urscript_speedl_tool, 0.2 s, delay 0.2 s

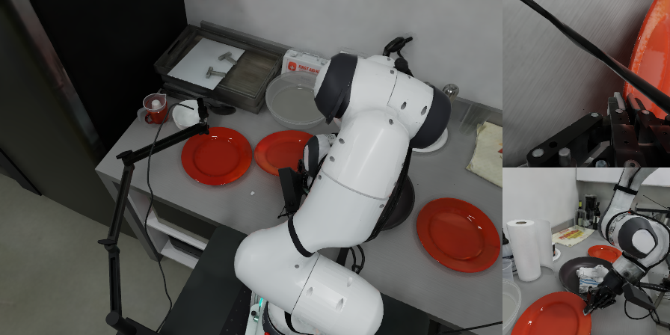R 166 1093 683, -16 78 60, -21 -62 76, 7. Camera 1162, 0 84 55, 100 0 0

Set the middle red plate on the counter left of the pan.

speedl(in_tool([0.002, -0.013, 0.015, 0.07, -0.03, 0.00]), a=5)
rq_move(255)
